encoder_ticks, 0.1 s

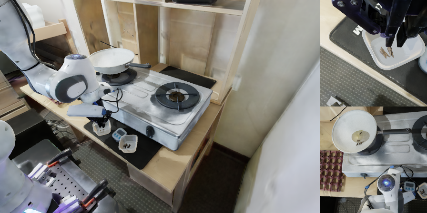R joints 39 6 -25 -160 7 166 -24, 368 77 49, 0 -1 -100, 51 -86 1, 12. Camera 101 -466 624, 61 44 -65, 58 -81 -1
2494,2114,1760,226,2124,3937,1773,12

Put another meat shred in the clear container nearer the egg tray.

2501,1948,1722,237,1939,3771,1901,12
